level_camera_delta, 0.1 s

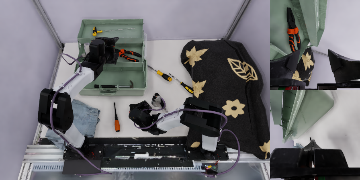R -49 885 417, -23 41 88, 54 81 -24, 0. L -126 692 667, 16 38 91, 7 -92 38, 84. Camera 948, -3 86 50, 100 4 0

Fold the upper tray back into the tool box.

R489479549507518533500 L508495548510488496501
